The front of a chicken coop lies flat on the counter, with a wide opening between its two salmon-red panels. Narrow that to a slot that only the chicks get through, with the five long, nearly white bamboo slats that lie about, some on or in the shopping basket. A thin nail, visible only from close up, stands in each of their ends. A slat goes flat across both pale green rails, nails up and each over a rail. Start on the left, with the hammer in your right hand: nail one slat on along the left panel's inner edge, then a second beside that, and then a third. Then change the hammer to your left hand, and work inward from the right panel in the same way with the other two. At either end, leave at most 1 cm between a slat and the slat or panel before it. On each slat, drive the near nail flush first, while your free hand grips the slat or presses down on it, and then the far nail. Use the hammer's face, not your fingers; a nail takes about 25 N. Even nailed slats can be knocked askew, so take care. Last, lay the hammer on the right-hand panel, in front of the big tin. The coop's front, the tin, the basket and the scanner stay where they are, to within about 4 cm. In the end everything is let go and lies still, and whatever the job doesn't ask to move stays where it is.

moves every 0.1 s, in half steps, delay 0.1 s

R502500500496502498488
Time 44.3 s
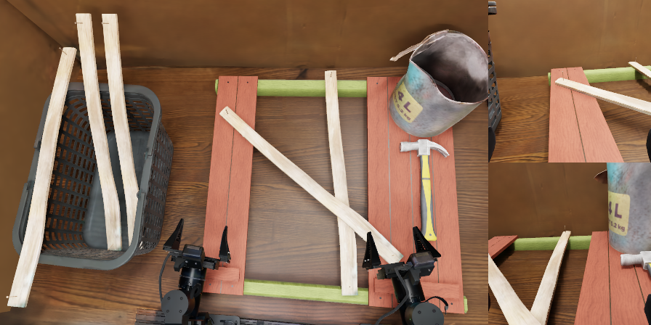C574 R552732272483504598597515516102 L445730276515504599599505485102

R506500502492502498488
R514498503482504495482
R518486503477506491488
R520468503473506488486
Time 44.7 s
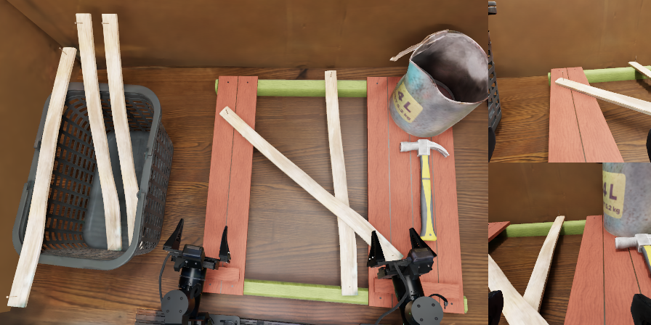C574 R554738272487519597598515510079 L445730276515504599599505485102

R522462503471506486492
R526464506469508486500
R527464510469506486500
R531466512467506486500
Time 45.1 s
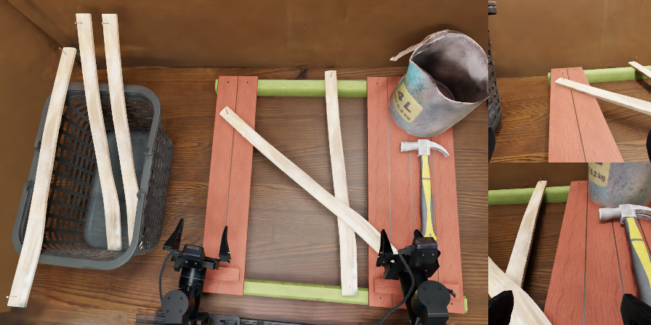C574 R558739272493544590599511503071 L445730276515504599599505485102

R533466514467506486500
R531468518467504488500
R531468520467502488500
R533472522465502488500
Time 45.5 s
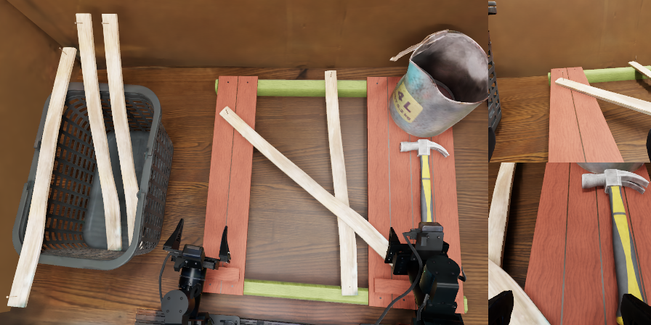C574 R564740272499567574600505496071 L445730276515504599599505485102

R535474522465502490500
R537476524465500490500
R540480526465500492500
R540482528465498492500
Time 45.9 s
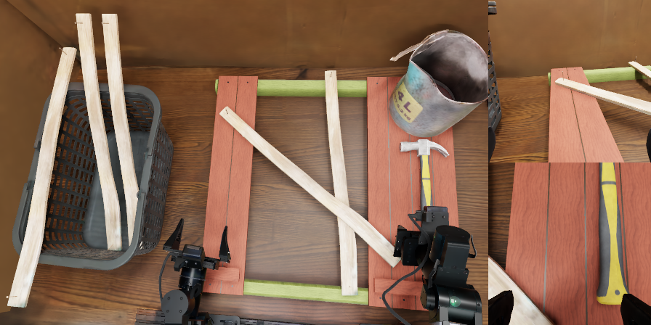C574 R569742273501586550600502494071 L445730276515504599599505485102

R542484528466498494500
R544488527466498496500
R544494525464498498500
R544500525466496500500
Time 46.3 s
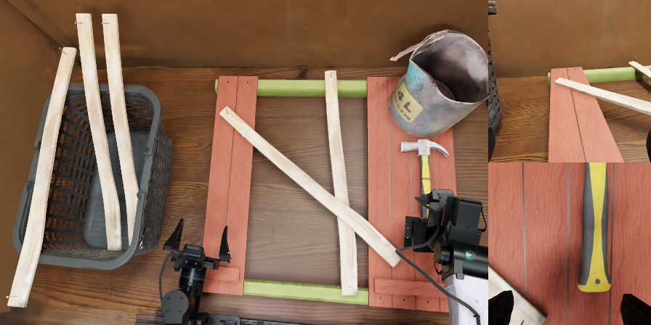C574 R574744274501597525600501493071 L445730276515504599599505485102

R542504526468496500500
R537516524474496500494
R529522522482496499494
R523516517490496499500
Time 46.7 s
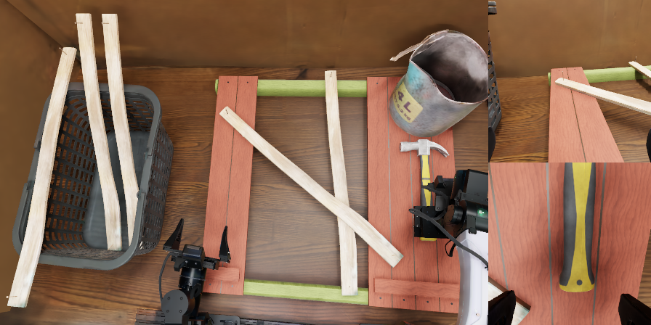C574 R579749276499600505600501494065 L445730276515504599599505485102

R517512513
R513508515
R511512511
R509516510
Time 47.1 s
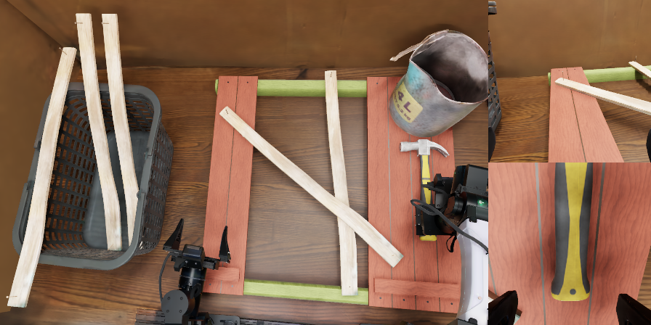C574 R580751277499600504600501495065 L445730276515504599599505485102

R508522502498500500500
R506518498
R506518498
R506518500
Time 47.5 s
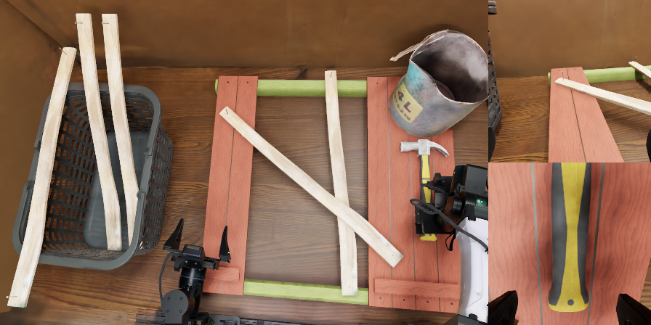C574 R581754278499600503600501495065 L445730276515504599599505485102

R506520500
R506516500
R506510500
R506506500
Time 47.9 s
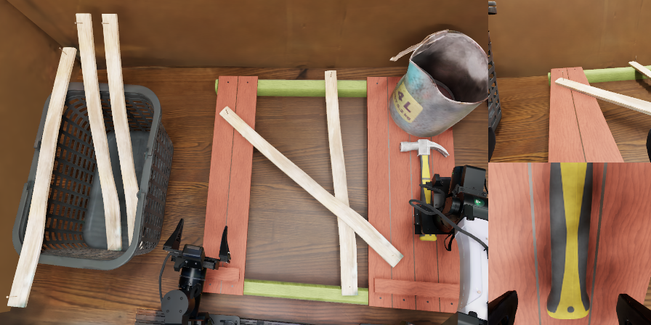C574 R581755277499600503600501495065 L445730276515504599599505485102

R506506500
R506506500
R504506500
R504506500
hold
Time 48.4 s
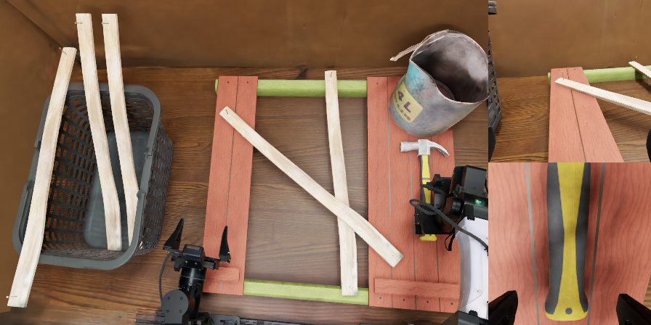C574 R581756277499600503600501495065 L445730276515504599599505485102

hold
hold
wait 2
R500508500
R500516500
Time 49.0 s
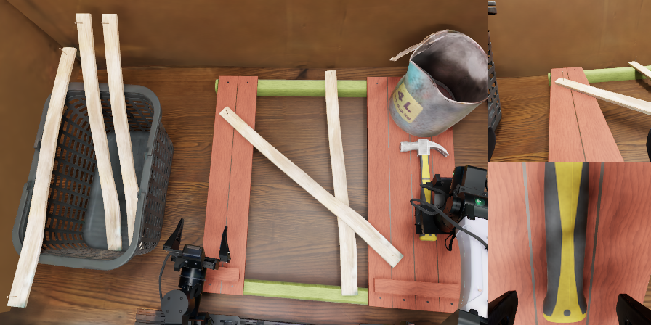C574 R581757278499600503600501495065 L445730276515504599599505485102

R500532498498500500495
R500542498498500500495
R498540496
R498532494
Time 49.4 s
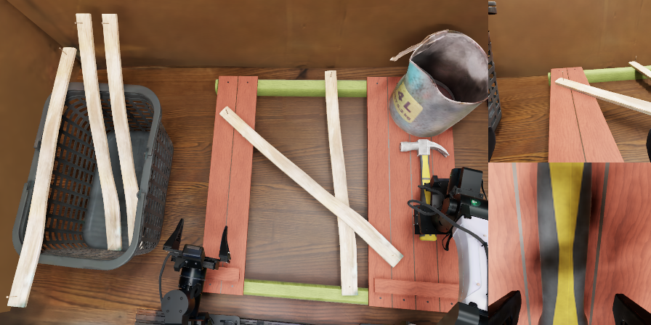C574 R582763278499600503600501495061 L445730276515504599599505485102

R498516498498500500487
R498506498500500500488
R498500500500500500494
hold
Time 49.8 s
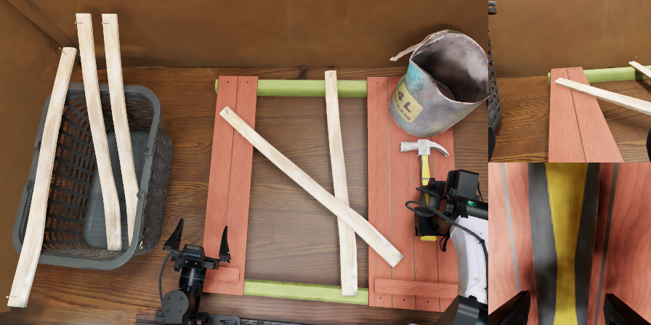C574 R581765277499600502600501495049 L445730276515504599599505485102

R498496502
R498496502
R508496502502494500500
R518496503502490500500
R542496504500476500500
R563496508500464500500
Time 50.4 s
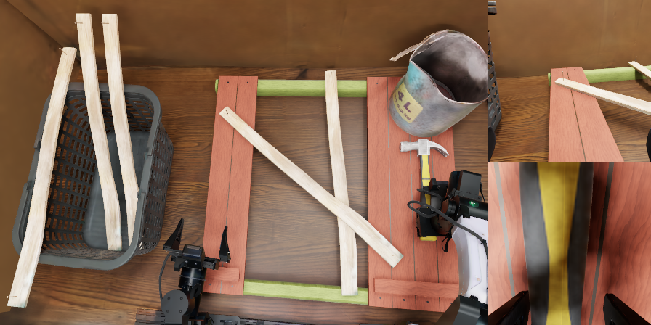C574 R583765277498600502600502499048 L445730276515504599599505485102

R583496515502452496500
R593494521504444494500
R596490528504440494500
R594488535504438494500
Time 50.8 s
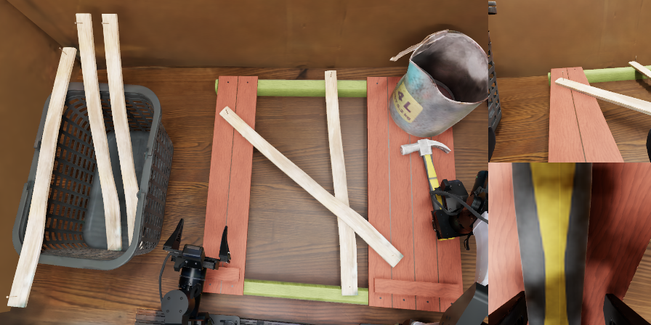C574 R596766278496600501598504520049 L445730276515504599599505485102

R568488530504452494500
R562490526502456494500
R558488527500460496500
R560490527500464496500
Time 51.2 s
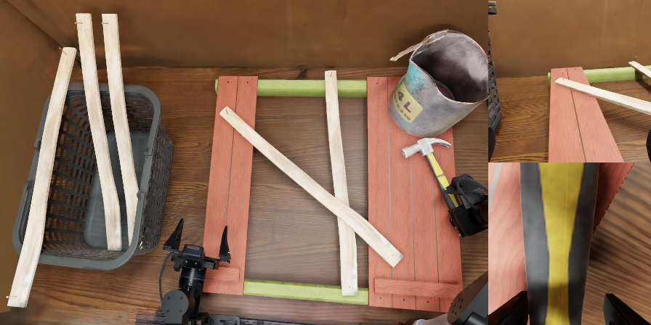C574 R605767281495600500591504541049 L445730276515504599599505485102

R553488523500468498500
R547488517498474498500
R543490514498478498500
R537490512500482498500
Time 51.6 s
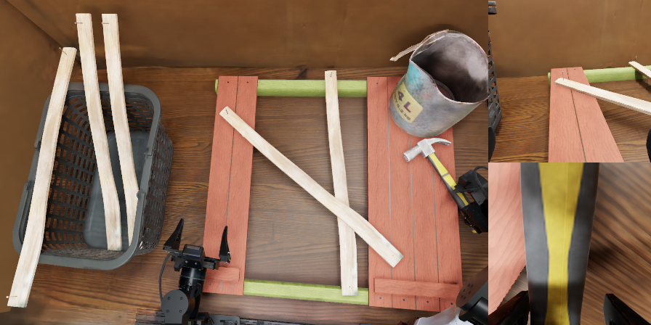C574 R612767283494600497585507553048 L445730276515504599599505485102

R535490510500486498500
R529490508500490496500
R529490508500490496500
R530490506498490498500
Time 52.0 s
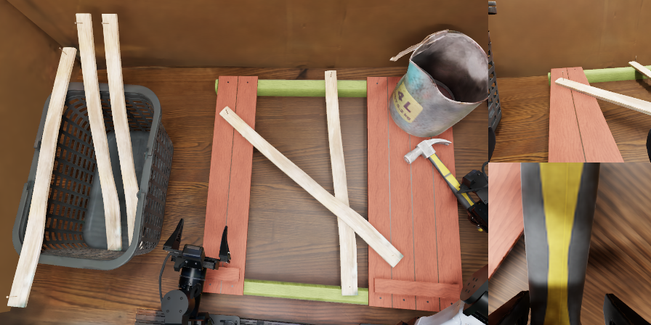C574 R614767283494600495581508558048 L445730276515504599599505485102

R532490506498490498500
R526490506500494496500
R520492507
R516492507
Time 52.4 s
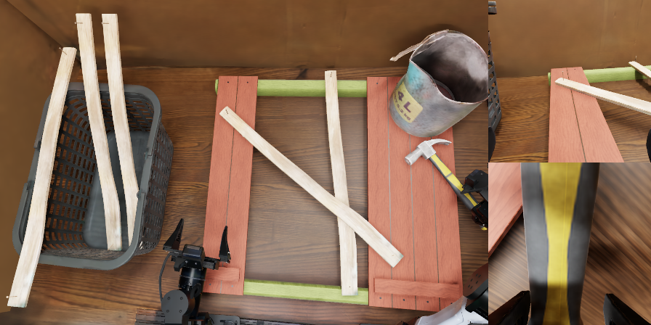C574 R616766283493600494579509560048 L445730276515504599599505485102

R516492507
R516492507
R516492507
R512492505
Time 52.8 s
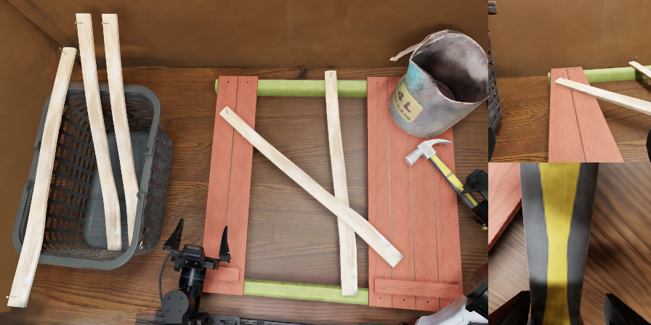C574 R617766284494600493579509560048 L445730276515504599599505485102

R506494504
R502496502
hold
hold
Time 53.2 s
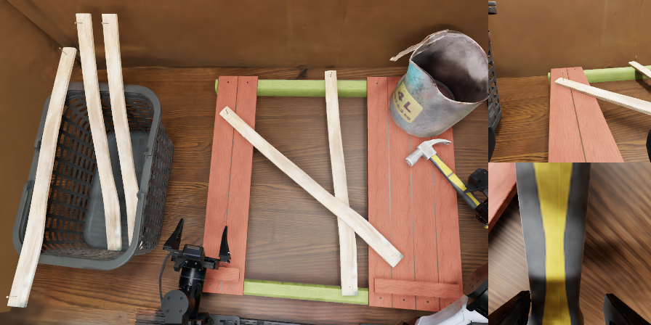C574 R619766284496600493579508561048 L445730276515504599599505485102

hold
R498506498498500502500
R498512496
R496526492496502506500
R493536488496502508500
R491536486494502508500
R487536487495502510500
R483538485495502510500
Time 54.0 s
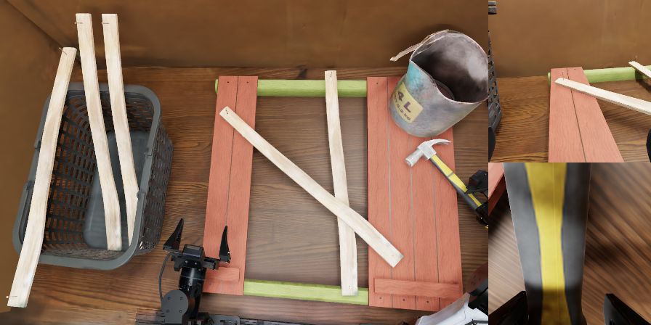C574 R619768283494599491580510560048 L445730276515504599599505485102

R483538485497502510500
R479536485497502510500
R479532487497502510500
R477534485495502512500
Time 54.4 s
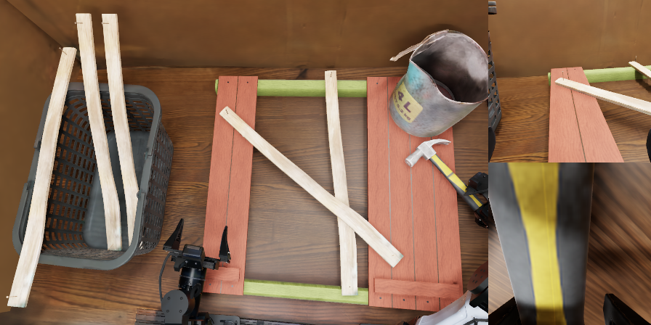C574 R619771282493599490580512559048 L445730276515504599599505485102

R477534485497502512500
R477532487497502510500
R477526489497502510500
R479522491499500510500
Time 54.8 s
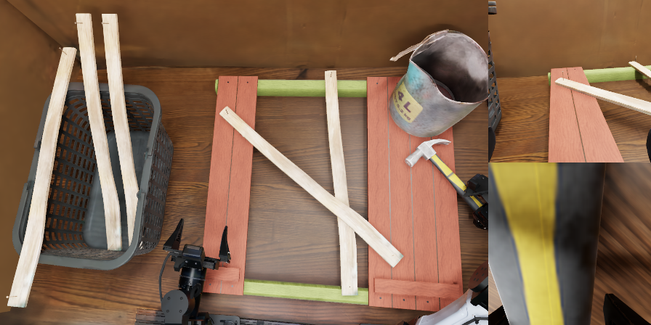C574 R619773281491599489580513558048 L445730276515504599599505485102

R479520491498500508500
R479518491498500508500
R479518491498500508500
R484512493498500506460
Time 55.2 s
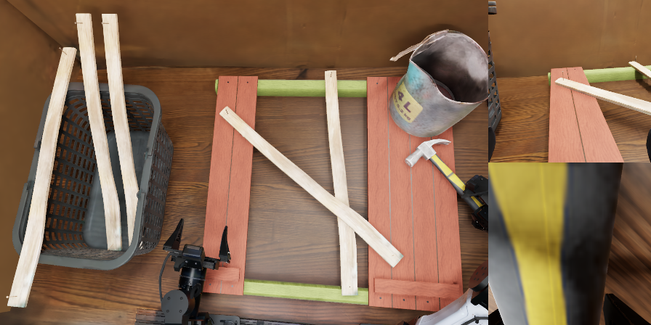C574 R618775280489599489580515558048 L445730276515504599599505485102

R488508497500500504460
R492504498500500504465
R492504498500500504465
R492504498500500502465
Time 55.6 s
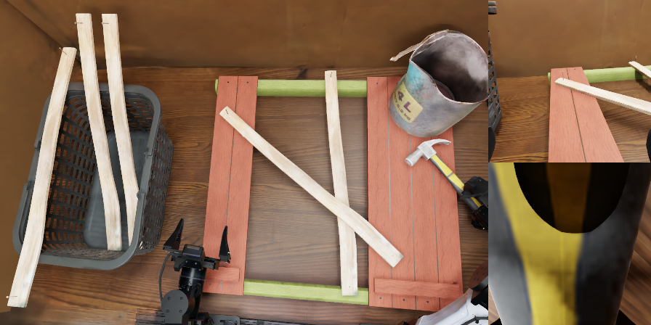C574 R618775280489599489580516558036 L445730276515504599599505485102

R492504498
R492504498
R494502498
R496502498
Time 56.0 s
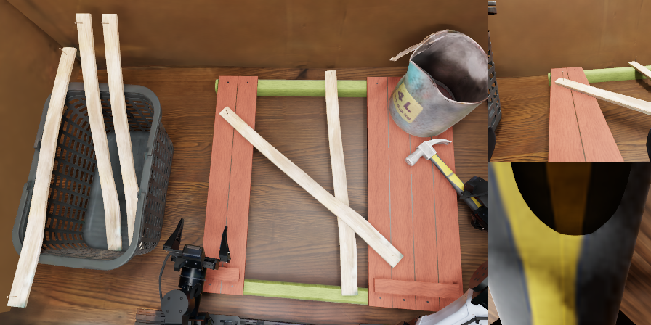C574 R617775280488599489580516558036 L445730276515504599599505485102

R496502498
R494502498
R494502498
R496502496
R500500500500498498490 L502496502496500498489
R502496502502496494490 L504492502494500494489
R511490509507488486490 L508480506487500489483
R519482517511482479490 L510460505483498483488
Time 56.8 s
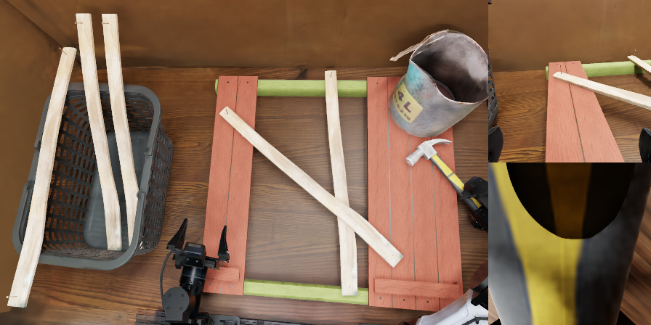C574 R618776281489599491580514559036 L446732276516510598599502484085

R530472526514476471490 L513446509477494477483
R536464536518472463490 L515442511472492474488
R537458542524468461490 L513438515470490470483
R537448544525466456490 L511436515470488468488
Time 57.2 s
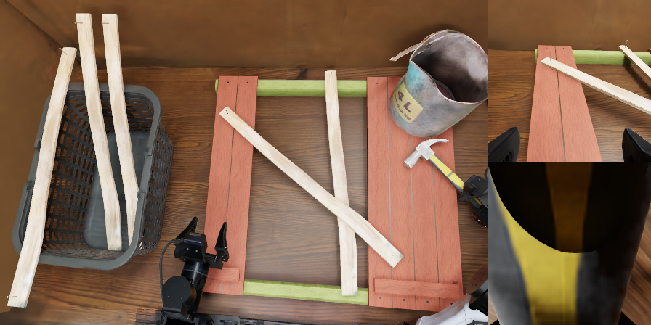C574 R622776285501600502574498568036 L450727278518527594598489484062

R535442544528466458490 L515438519470488468495
R531442544528464460490 L519440523470488468500
R525444547528464462490 L526446531470484470500
R521444547528462464490 L532452534468482472500
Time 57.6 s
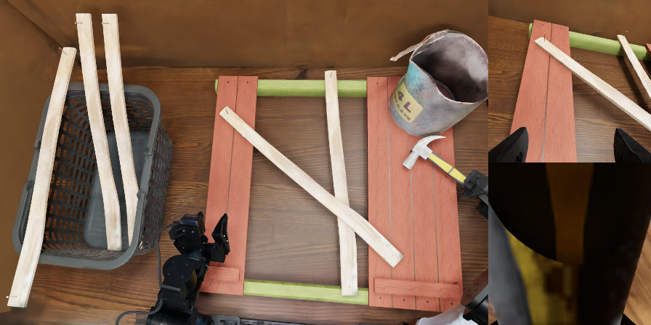C574 R627773293517596521561473574036 L454721281519546587596473493057

R517444549530462466490 L537458542468478474500
R513446549530462466490 L537460548467476476500
R507448550532462470490 L539464552467474478500
R501450550532462472490 L543464554469472480500
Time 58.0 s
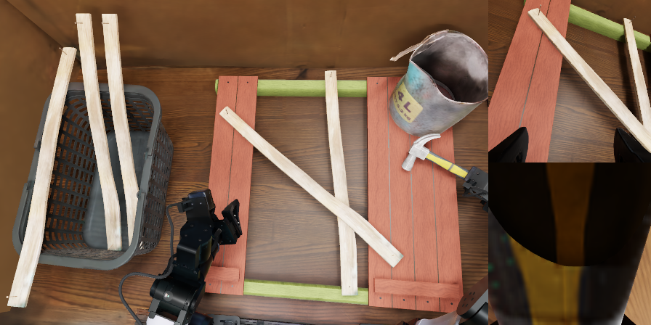C574 R630768302526587543544450574036 L461719288517565574593465509057

R497454550533462476490 L551474555469470484500
R493456551533462478490 L555486555469470486500
R487458549533464480490 L557502553471468492500
R483460547533466482490 L559510551476466495500
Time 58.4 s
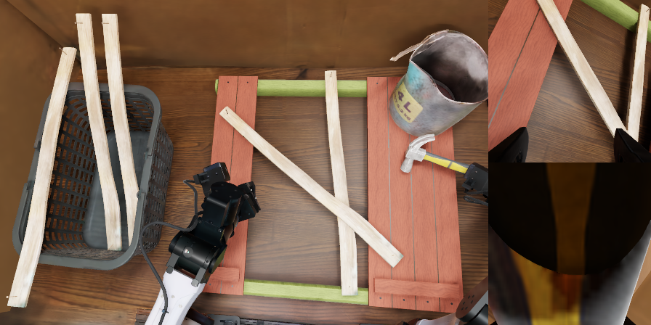C574 R631764311527573563527431567036 L471719296512580559590466527057

R482468537525470486490 L548506539484472497500
R478474535523472491490 L546510537484470499500
R474478538528472492490 L548514537482470501500
R474486534526474496490 L550516539486474501500
